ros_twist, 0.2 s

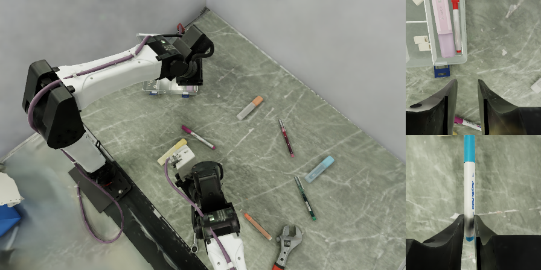R 188 80 72, 6 65 -75, 99 -11 -1, 12. L 413 308 114, 46 25 -85, 67 -73 15, 25. Camera 162 4 748, 21 22 -95, 72 -69 0

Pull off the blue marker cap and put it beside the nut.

right_twist: {linear: {x: 0.088, y: 0.102, z: 0.017}, angular: {x: -0.03, y: -0.01, z: -1.20}}
right_gripper: {position: 0.000}
left_twist: {linear: {x: -0.182, y: -0.171, z: 0.036}, angular: {x: -0.73, y: 0.89, z: 0.17}}
left_gripper: {position: 0.032}
